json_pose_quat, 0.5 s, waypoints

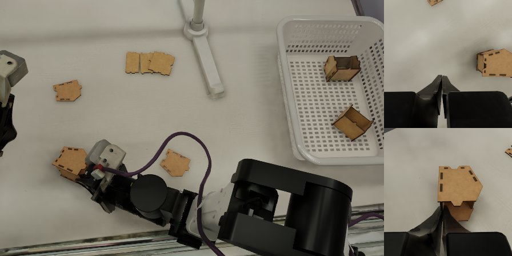R 176 159 50, 41 90 -17, 90 -43 -12, 2. L 243 269 132, 52 -24 -82, -41 -91 0, 0. Camera 21 5 719, 37 -9 -93, -2 -100 9
{"right": {"position": [0.176, 0.159, 0.050], "rotation": [0.382, -0.665, -0.375, -0.520], "gripper": 0.002}, "left": {"position": [0.243, 0.269, 0.132], "rotation": [0.064, 0.932, -0.201, 0.293], "gripper": 0.000}}

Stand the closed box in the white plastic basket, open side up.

{"right": {"position": [0.226, 0.007, 0.098], "rotation": [0.396, -0.849, -0.177, -0.301], "gripper": 0.000}, "left": {"position": [0.243, 0.268, 0.132]}}
